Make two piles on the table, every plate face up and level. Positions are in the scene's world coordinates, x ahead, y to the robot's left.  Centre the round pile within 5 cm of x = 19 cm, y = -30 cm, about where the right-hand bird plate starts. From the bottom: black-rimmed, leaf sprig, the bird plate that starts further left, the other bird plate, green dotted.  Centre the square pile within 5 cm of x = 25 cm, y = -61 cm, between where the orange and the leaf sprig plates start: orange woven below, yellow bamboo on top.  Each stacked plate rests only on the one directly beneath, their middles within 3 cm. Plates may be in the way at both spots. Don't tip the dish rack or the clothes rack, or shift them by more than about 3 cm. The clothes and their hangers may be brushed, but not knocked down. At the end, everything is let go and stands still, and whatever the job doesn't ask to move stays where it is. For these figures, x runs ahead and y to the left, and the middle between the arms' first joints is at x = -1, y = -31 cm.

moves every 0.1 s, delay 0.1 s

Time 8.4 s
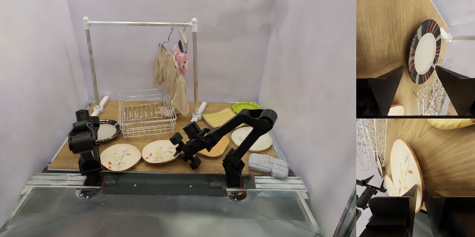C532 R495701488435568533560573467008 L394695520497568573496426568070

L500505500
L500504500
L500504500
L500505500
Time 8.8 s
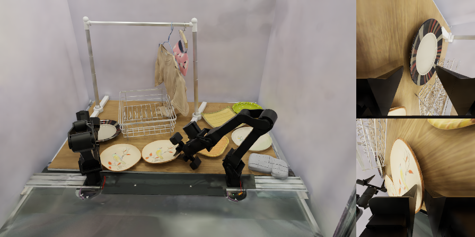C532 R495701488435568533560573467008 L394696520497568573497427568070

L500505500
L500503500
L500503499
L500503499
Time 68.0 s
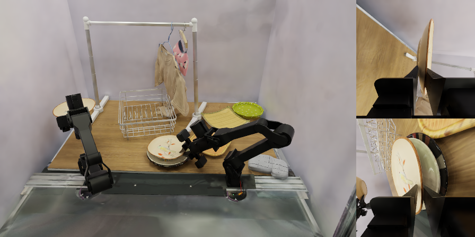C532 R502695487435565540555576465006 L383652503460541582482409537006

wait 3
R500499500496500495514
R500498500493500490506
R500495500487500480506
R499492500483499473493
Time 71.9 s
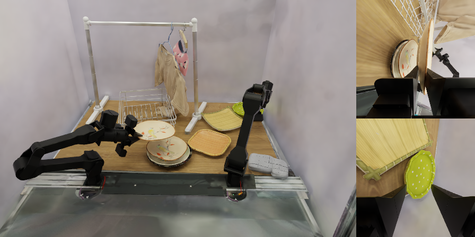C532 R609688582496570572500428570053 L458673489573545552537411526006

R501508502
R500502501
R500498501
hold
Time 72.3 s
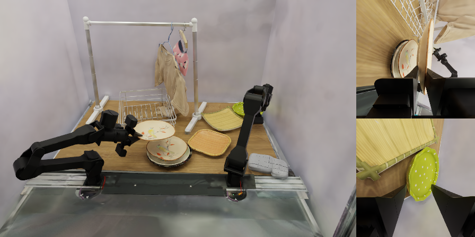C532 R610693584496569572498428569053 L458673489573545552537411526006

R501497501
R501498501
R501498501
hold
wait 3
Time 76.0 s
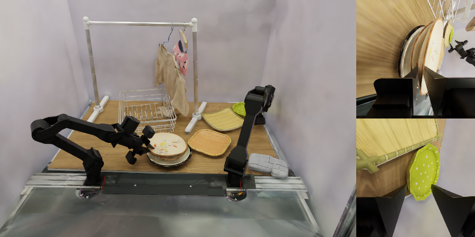C532 R613695584495569572496428569053 L470691489566565538557424532007

R501505500 L499502499
R500505500 L499502499
R500505500 L499502499
R499505500
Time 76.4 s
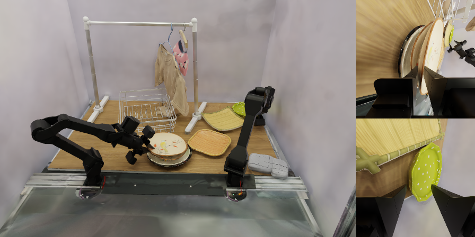C532 R613697584495569572496428569053 L470691489566565538557424532007

R500505500
R500505500
R500505500 L499502500
R500505499 L499502500
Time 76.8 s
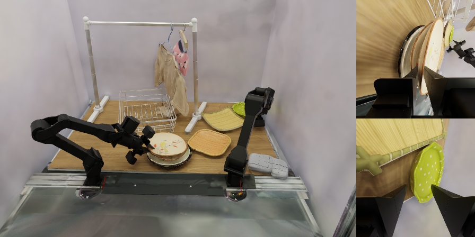C532 R613698584495569572496428569053 L470691489566565538557424531007

R499505500 L499502499
R500505500 L499502499
R500505500 L499502499
R500504500
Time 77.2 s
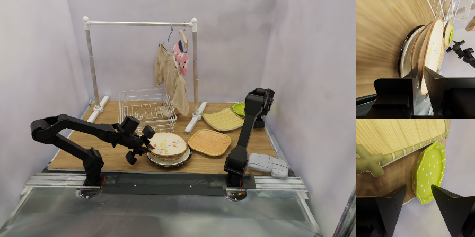C532 R613700584495569572496428569053 L470691489566565538557424532007

R499505500
R500505500
R500505500
R500506499 L499502500
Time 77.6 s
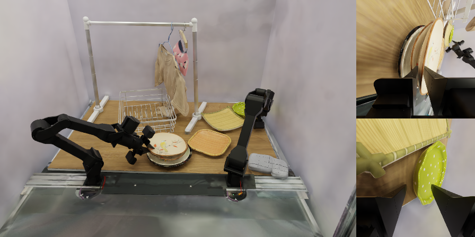C532 R613701584495569573495427569053 L470691489566565538557424531007

R500500500 L499502500
R500500500 L499502499
L499502499
hold
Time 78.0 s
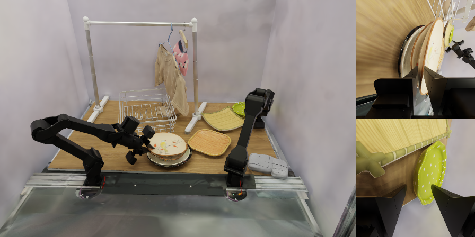C532 R613701584494569573496427568053 L470691489566565538557424532007

R500499501
R500497503
R499497507 L499502499
R499498511
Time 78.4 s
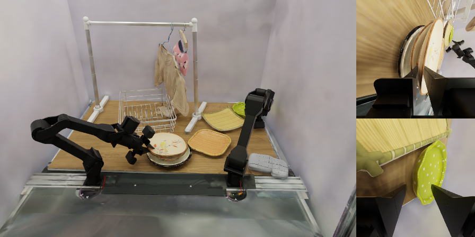C532 R613701585494569572496428569053 L470691489566565538557424531007

R499499512
R499500512 L499502500
R500500510
R499501507
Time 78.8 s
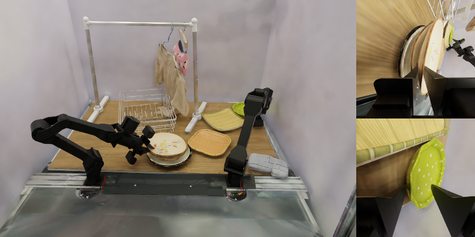C532 R613701590494569572496428569053 L470691489566565538557424531007

R500500499501500500460 L499502500
R501499493501500500460
R501500494500500500461
R500496500501500499482 L499502499
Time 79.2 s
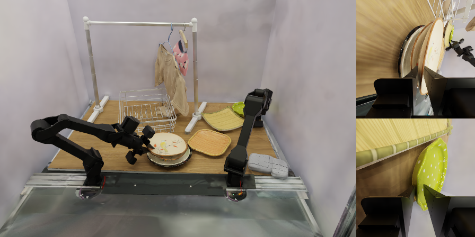C532 R613702589494570572497428569011 L470691489566565538557424532007

R500496502
R500497501
R500496501 L499502500
R501496501 L499502500
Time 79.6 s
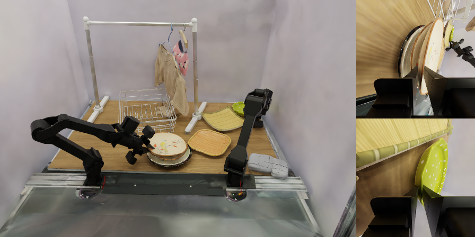C532 R613702588495569572496428569005 L470691489566565538557424532007

hold
R500498501
L499502499
hold
R500495500 L500500499497500506514
R500492500 L500500500494500511505
R500486500501500500496 L502495501488500521505
R500483499 L501496501483500529500
R501477498503500501496 L502491501484500528516
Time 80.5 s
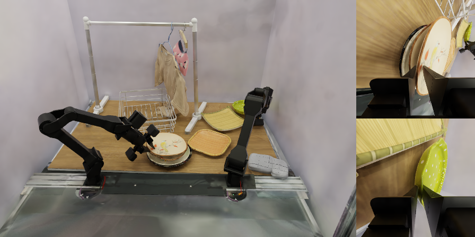C532 R613698588495569572496428569005 L470691489549582529572443540014

R501474497504500501496 L502492501486500524512
R501475495505502501496 L497487499492500514519
R500475495504503500496 L494481496497500504510
R500483497503502500496 L493470499503500496507
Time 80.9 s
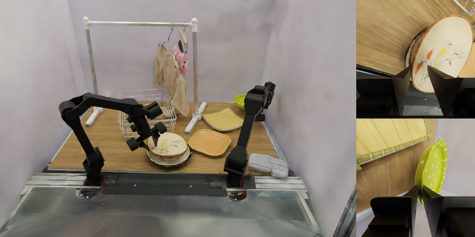C532 R613689587495565575497424565005 L469689488523596514584473547035

R500488498 L492462503506501492500
R500495499 L482462518511502493500
L474465530515502495500
L466467536518502497494
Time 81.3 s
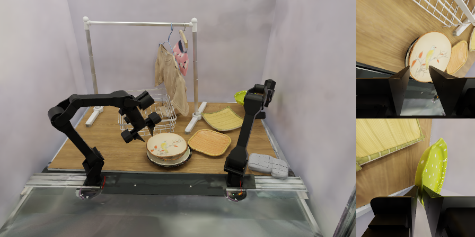C532 R613684587497563577498423563005 L463675492531593522582463543040

L461467537519502499494
L462471532518502502494
L464474526516501504500
L475481516512501503500
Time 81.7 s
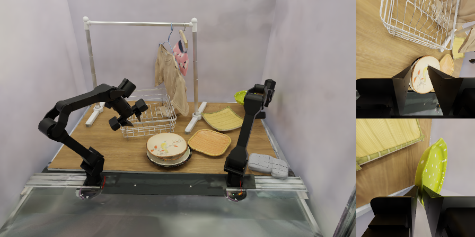C532 R613684587497563577498423563005 L450665505532586540583454532035

L483486511508500502500
L493492505504500501500
L498495502
L501497500
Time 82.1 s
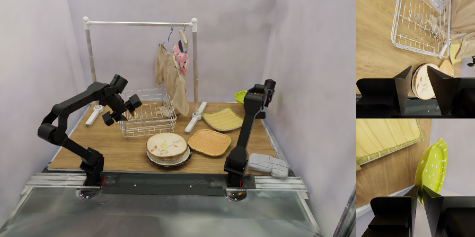C532 R613684587497563577498423563005 L442660509529582549585454527032

L501498500
L501498500
L500498500
hold
L500498501
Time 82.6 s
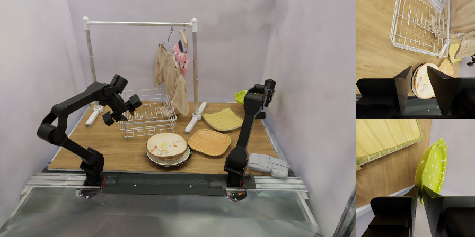C532 R613684587497563577498423563005 L443659509529582549585454526032

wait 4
R498499496
R496498493
R491497486501502500496
R487495481
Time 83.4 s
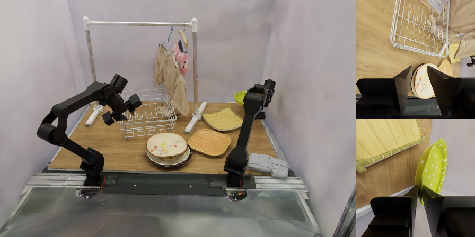C532 R612683585497563577498423563005 L443659509529582550585454526032

R482494473500503500496
R479492467500504500496
R475491459501505501496
R473490455501505501496
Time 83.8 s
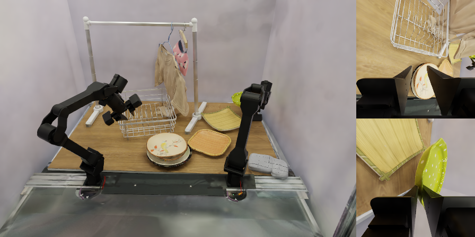C532 R606681575500563578500422563005 L443659509529582550585454526032

R472489452500505500496
R473489451500505500496
R474490449500506500496
R475490449501506500496
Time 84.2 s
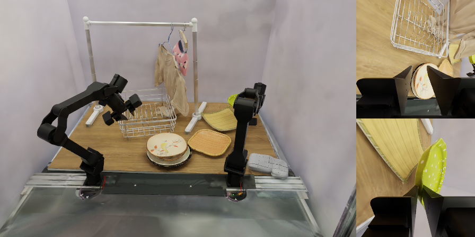C532 R594674554506562578505421562005 L443659509529582550585454526032

R471490452501504500496
R467491454
R460491458500497500496
R456493462500494500496
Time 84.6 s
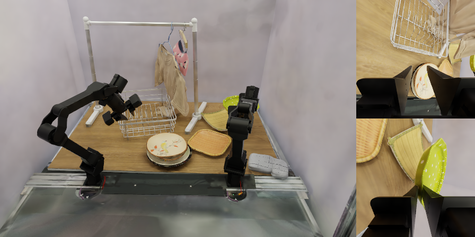C532 R581669535509561579507421560005 L443659509529582550585454526032

R452495467500490500496
R451496470500488500496
R450496471500485500496
R450498472500482500496
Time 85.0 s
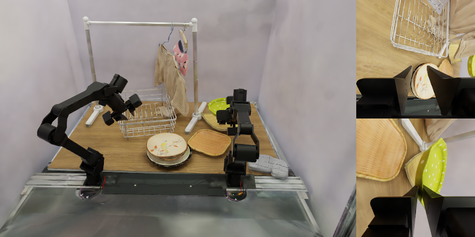C532 R564667523499560580499420560005 L443659509529582550585454526032

R452499469500480500496
R454499465500480500496
R454501465500479500496
R453504467500477499496
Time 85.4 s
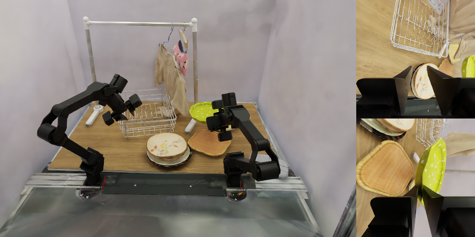C532 R544665510477560577483420557005 L443659509529582550585454526032

R450509475500475499496
R447512480500475500496
R447515483499476500496
R446515483500477500496
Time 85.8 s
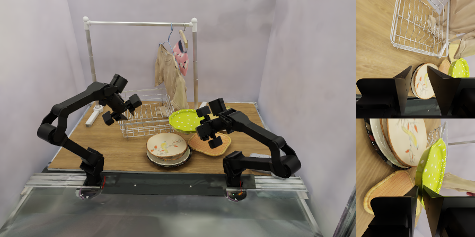C532 R524668499453560565464420548005 L443659509529582550585454526032

R453515482500481500496
R459514480500483500496
R473520485499488498496
R483526490498493496496
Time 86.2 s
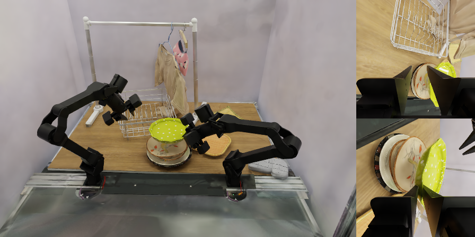C532 R504675490436560547451420536005 L443659509529582550585454526032

R493528496497497495496
R498526499496499494496
R501519501497500495496
R501514501498500497496
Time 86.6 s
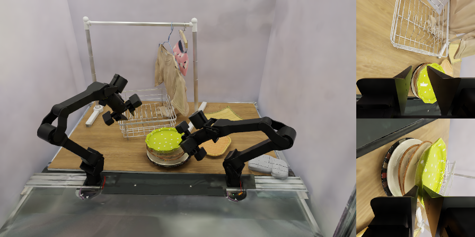C532 R501685488438567542445425537005 L443659509529582550585454526032

R500507501
R501504500
hold
hold
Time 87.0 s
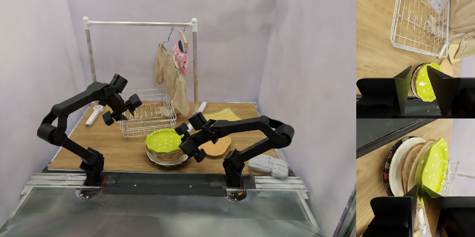C532 R501687489439568541444426538005 L443659509529582550585454526032

R500501500498500495514
R500500500495500492507
R500499500491501485506
R501499500487501480492
R500497501485500478511
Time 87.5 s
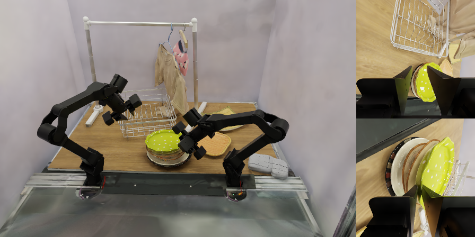C532 R501687489449579535434439543010 L443659509529582550585454526032

R501497501484500477506
R502495499488500482514
R504494497492500488509
R506488496498500496509
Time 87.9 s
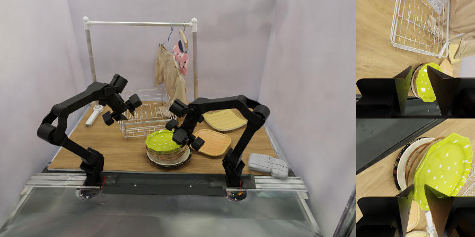C532 R501685489473594519421467552027 L443659509529582550585454526032

R507481496501500501500
R508477500502505505500
R509476503501510506500
R512483514497525507500
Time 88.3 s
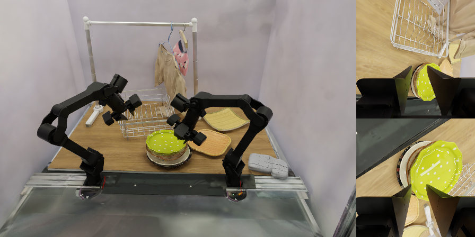C532 R503676488471593521424464554030 L443659509529582550585454526032

R515489523492538508500
R520494531488551511496
R524495535487557512500
R528496536487560513495
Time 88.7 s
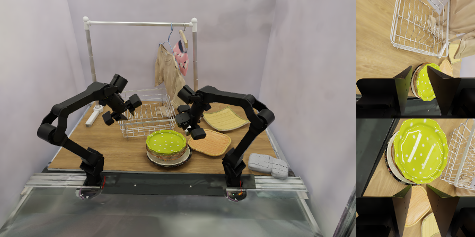C532 R509671498473592528471465589026 L443659509529582550585454526032

R531496535488560514500
R533496532489560516500
R534496531490560516500
R527499524492549513495
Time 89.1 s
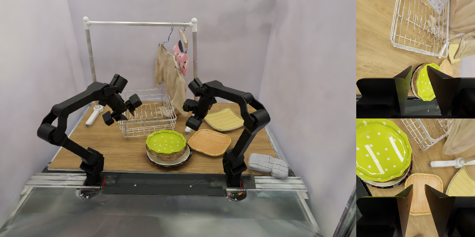C532 R522669512480592534554482582024 L443659509529582550585454526032

R520501518493537510495
R515503515494531509500
R515502516495531509500
R514504516495532510500
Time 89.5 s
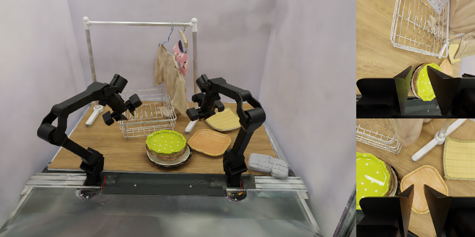C532 R529669519485592536588496548020 L443659509529582550585454526032

R513506517495532510500
R512506517495532510495
R512506517495531510495
R510508518495530510500
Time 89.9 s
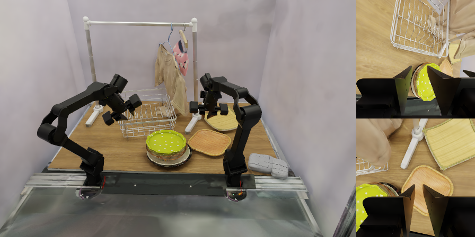C532 R534670527488592536599513499013 L443659509529582550585454526032

R509509518495530510500
R507510518495530510495
R507509518495530510495
R511513526494542513500
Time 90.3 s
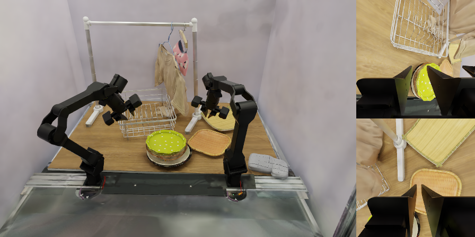C532 R537673534490593535590523463009 L443659509529582550585454526032

R514517533494553517500
R514523534494554517500
R513526532495548515500
R508529524496531510491
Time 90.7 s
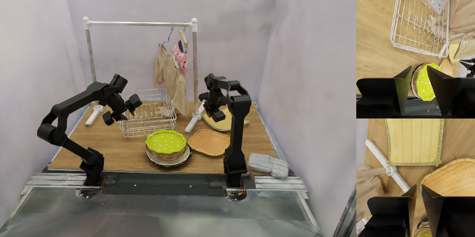C532 R542681547494594533534533412009 L443659509529582550585454526032

R504531517498519506491
R501525508499507502500
R500519503
R500510500
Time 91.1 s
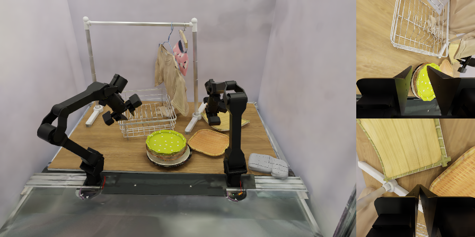C532 R543691553495594533510533406000 L443659509529582550585454526032

R501505499
R501502499
R501502499
R500502498
R500502498
hold
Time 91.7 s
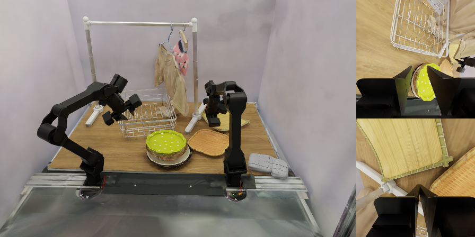C532 R543692553495594533510533406000 L443659509529582550585454526032

hold
hold
R500506502499500499500
R499513504498500499500
R499520506
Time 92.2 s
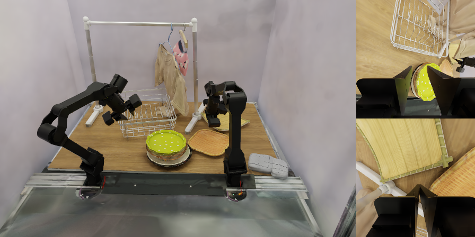C532 R543694553496595531510532406000 L443659509529582550585454526032

R498522506498500500500
R499522503
R500519501
R504513498
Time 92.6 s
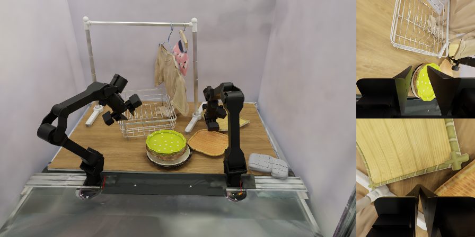C532 R543702555496596529511529405000 L443659509529582550585454526032

R509508496
R513504494
R514501494
R515500493
